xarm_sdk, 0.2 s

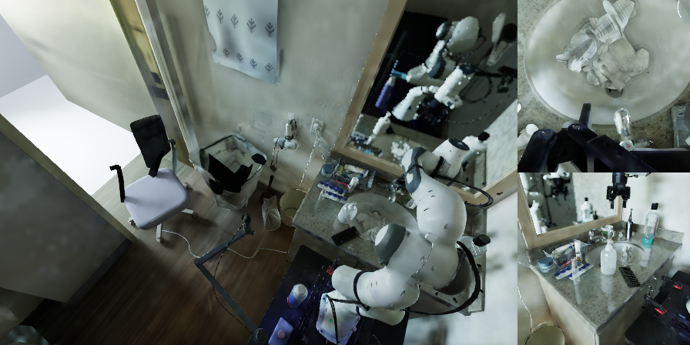R 513 -39 268, -4 4 -100, 12 99 4, 87. Camera -342 254 1229, 51 31 -80, 52 -86 0
arm.set_servo_cartesian([513.1, -39.1, 267.5, 177.8, -2.3, 173.0])
arm.set_gripper_position(843)

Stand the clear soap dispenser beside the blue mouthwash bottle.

arm.set_servo_cartesian([471.7, 48.0, 249.2, 177.8, -1.0, 168.1])
arm.set_gripper_position(847)
